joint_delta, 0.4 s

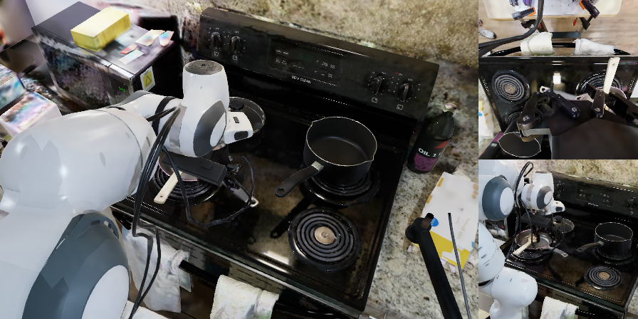R joints 1 -24 7 -147 2 123 10, 400 53 158, -2 -3 -100, 4 100 -3, 80. Camera -101 -241 897, 61 28 -74, 42 -91 0

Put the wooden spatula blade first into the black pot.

R548535548515528526523492
